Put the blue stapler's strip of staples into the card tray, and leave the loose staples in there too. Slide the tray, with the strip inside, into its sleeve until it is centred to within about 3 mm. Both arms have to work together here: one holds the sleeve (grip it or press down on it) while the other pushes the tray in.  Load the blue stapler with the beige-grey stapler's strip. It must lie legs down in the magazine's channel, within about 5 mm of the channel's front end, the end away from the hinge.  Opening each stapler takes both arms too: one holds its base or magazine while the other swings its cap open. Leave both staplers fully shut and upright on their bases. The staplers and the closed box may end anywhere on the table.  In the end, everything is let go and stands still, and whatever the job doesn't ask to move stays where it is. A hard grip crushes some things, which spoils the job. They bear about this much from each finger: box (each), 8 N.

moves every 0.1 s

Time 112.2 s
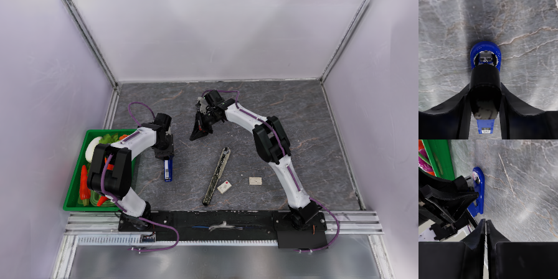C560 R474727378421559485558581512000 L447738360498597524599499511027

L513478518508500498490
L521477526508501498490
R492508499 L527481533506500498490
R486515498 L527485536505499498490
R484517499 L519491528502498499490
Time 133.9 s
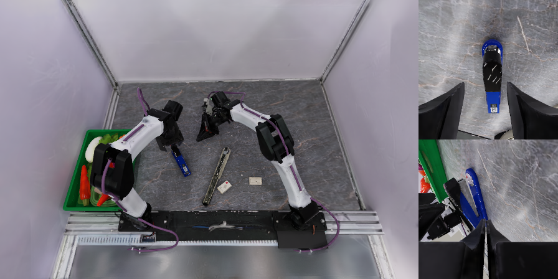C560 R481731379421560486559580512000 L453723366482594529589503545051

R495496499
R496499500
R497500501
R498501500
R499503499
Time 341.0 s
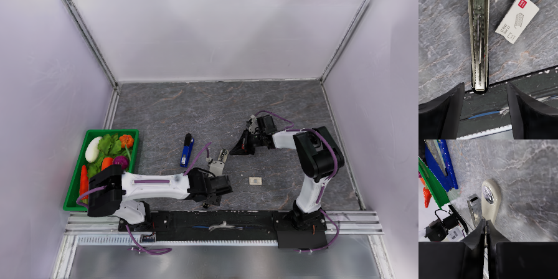C560 R519734363421559516558581490000 L495729313514591539596498471051

L495507501500500503500
L497503501
hold
hold
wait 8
R496504501500500500505 L500508500
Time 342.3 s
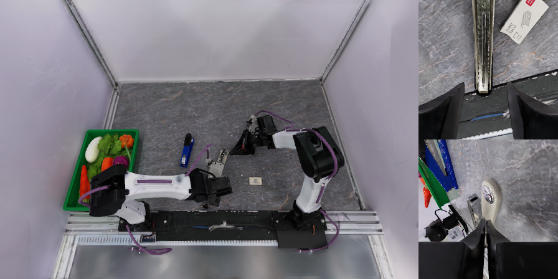C560 R519734363421559516558581490000 L494731313512591539596500471051

R493508502 L499517501
R489511504 L498525501
R488515505500501500500 L499527502
R488513504 L502521503
R491507505 L504517503
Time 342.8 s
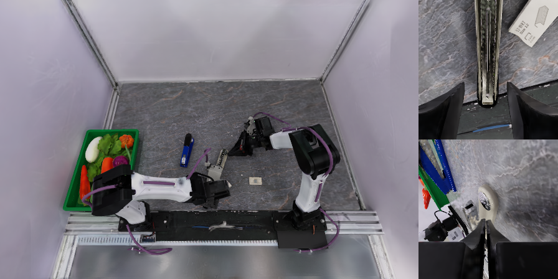C560 R517737364420558515557581489000 L492738313512591539595501470051

R495504505 L504513503
R495507505 L503510503
R494511505 L500508503
R494512504 L500505503
R495514502 L499504502
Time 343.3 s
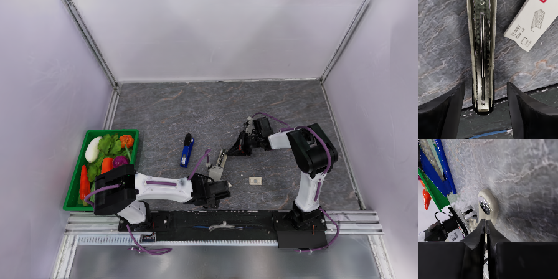C560 R516739364420558515557582489000 L494740313514591539595499470051

R497513502 L498505502
R498514501 L498505502500499502495
R498516500 L498504502500500502495
R498514500 L498503501500500501490
R499514500 L499501501500500500490
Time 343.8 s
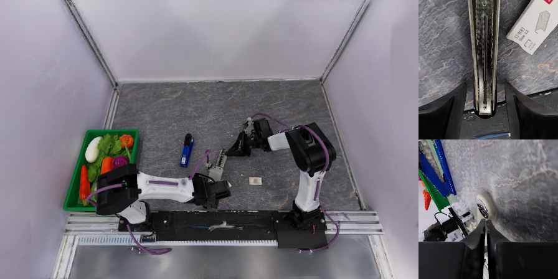C560 R515740365419556516555583491000 L493741313512591539595500470043

R500513499499501497500 L500500500500500500490
R500514499499501496500 L501499500500500500490
R500514499499501496500 L501499500500500500490
R500514499499501496500 L501499500500500500490
R501513498499501496500 L501499500500500500490
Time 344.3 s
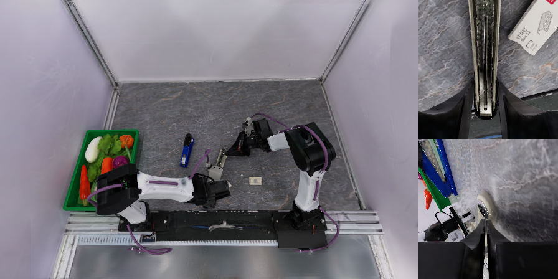C560 R514740365418555516554584491000 L493742314512591539595500470028

R501512498498501496500 L501499500500500500490
R503513497498501495500 L501499500500500500490
R503512497498501495500 L501499500500500500495
R504512497498501495500 L501499500500500500495
R504512497498501495500 L501499500500500500495
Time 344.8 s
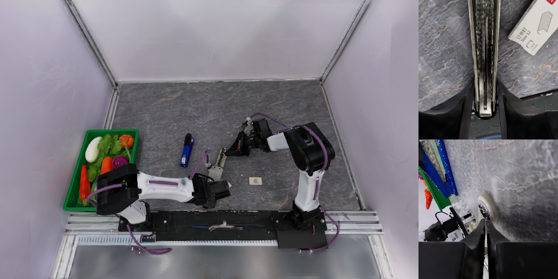C560 R514740365418554517553584492000 L493742314512591539595500470027

R504512497498501495500 L501499500500500500505
R504512497498502495500
R504512497498501495500
R504512497498501495500
R504512497497502495500
R504512497497502495500
R504512497497502495500
R504512497498501495500
R505512497498501495500
R505512497498501495500 L501494499498500500500
R504512497498501495500 L500489499496500501500
R505512497498501495500 L500483499495500501500
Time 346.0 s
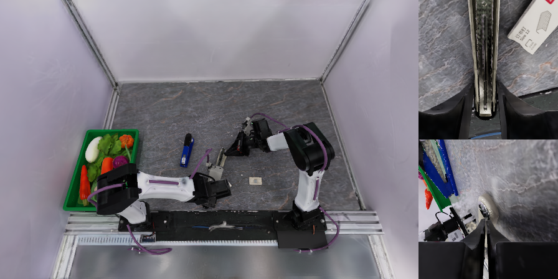C560 R514740365417554517553584492000 L493741313511592538595501470027

R505512497498502495500 L500480500493500501500
R505512497497502495500 L500478501493500501500
R505512497497502495500 L500477502493500501500
R506512497497502495500 L501477503493501501500
R506512497497502495500 L501477504493501501500
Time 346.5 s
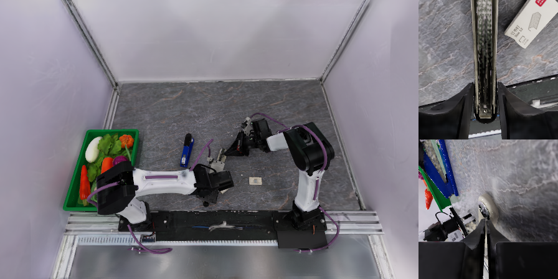C560 R513740365417554517553584492000 L493733314508595530596502471027

R506512497497502495500 L501478505493501501500
R506512497497502495500 L501480506493501501500
R506512496497502495500 L500487504495501501500
R506512496497502495500 L499493501496501501500
R506512496497501495500 L499497499
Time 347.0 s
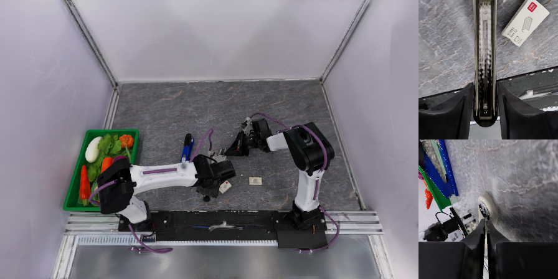C560 R513740365417554517553584492000 L494728316506597525596501471027

R506512497497501495500 L499498499
R506512497497501495500 L499498499
R506512497497501495500 L499498499
R506511497498502495500 L499498499
R506511497498501495500 L499499499
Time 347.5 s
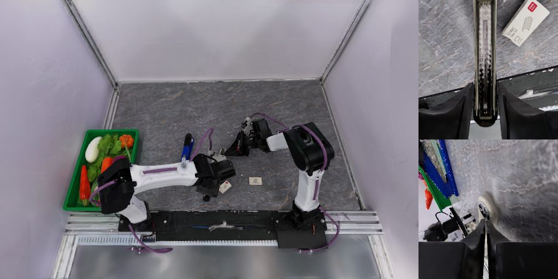C560 R513740365417554517553584492000 L494728316506597524596501471027

R506511497498501495500
R506512497497502495500
R506512497498502495500
R506511497498501495500
R506512497497501495500
R506512497497502495500 L501494502
R506512497497502495500 L502489504
R506511497498501495500 L503484507498501500500
R506512497497501495500 L504483509
